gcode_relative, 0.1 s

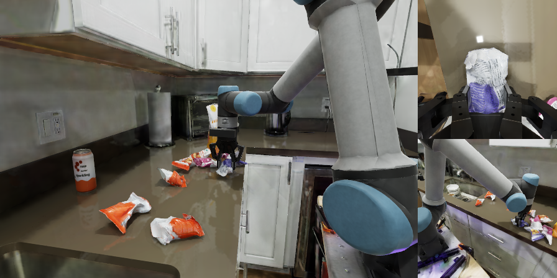R 472 -282 33, 0 0 -100, 100 4 0, 42. Camera 237 513 321, 35 -91 -21, -93 -36 1

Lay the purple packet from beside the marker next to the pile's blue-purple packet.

G91 G1 X0.0 Y0.0 Z0.0 A0.0 B0.0 C0.0 S2.7
